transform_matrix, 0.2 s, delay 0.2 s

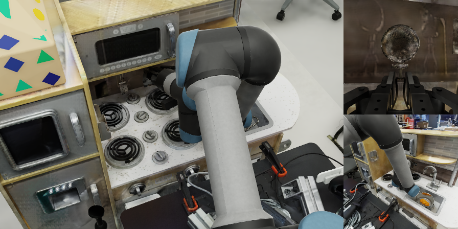R 805 73 211, 92 21 -34, -23 97 0, 12. Camera -173 359 1121, 62 -23 -75, -35 -94 0
matrix: -0.333 -0.225 0.916 0.805 -0.075 0.974 0.212 0.073 -0.940 0.002 -0.341 0.211; gripper: 0.012

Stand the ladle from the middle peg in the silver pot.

matrix: -0.330 -0.225 0.917 0.801 -0.076 0.974 0.211 0.070 -0.941 0.000 -0.339 0.212; gripper: 0.000
